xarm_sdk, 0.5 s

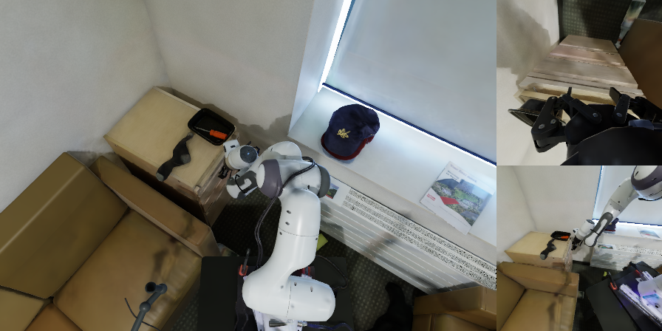R 625 233 -16, 31 34 -89, -89 43 -15, 89. Camera -82 108 1365, 46 1 -89, 1 -100 0
arm.set_servo_cartesian([625.1, 233.0, -16.0, -170.6, 26.0, -111.8])
arm.set_gripper_position(843)

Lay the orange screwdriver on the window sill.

arm.set_servo_cartesian([687.7, 224.9, 91.2, -168.0, 21.1, -108.3])
arm.set_gripper_position(850)
